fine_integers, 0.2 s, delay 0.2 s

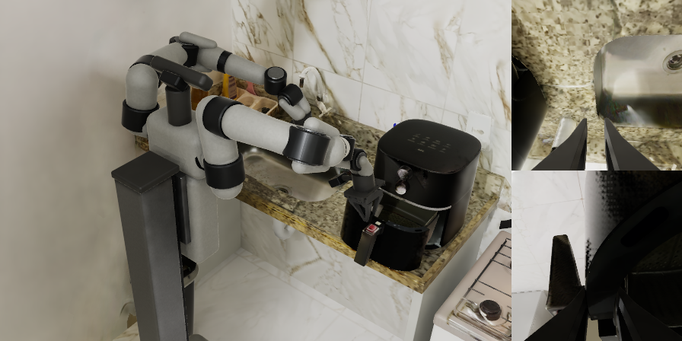R 288 -390 306, 2 -24 -97, 100 -9 4, 23. L 382 -122 365, 24 -9 -97, 5 100 -8, 14. Camera -898 -983 1337, 63 53 -56, 64 -77 0
28757,-38951,30628,21750,19759,-2260,2269,38228,-12183,36462,582,28909,-1298,1404

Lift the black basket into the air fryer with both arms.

29999,-38981,30705,21762,19635,-2306,0,38235,-12177,36445,567,28902,-1294,1515
